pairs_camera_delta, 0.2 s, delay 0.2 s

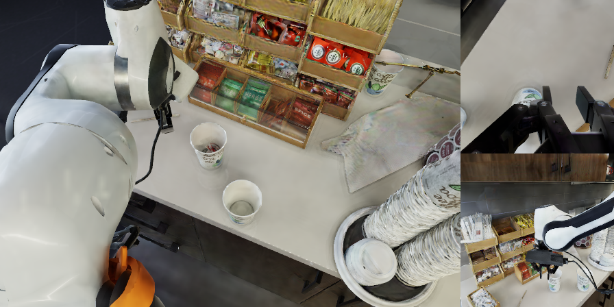R -146 -71 818, 0 45 89, -26 -86 44, 34. Camera 848, 0 -47 -88

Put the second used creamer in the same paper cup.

position x=-76 y=-9 z=+7 rotation rx=-1.2 ry=+3.4 rz=+5.8 grip=+24
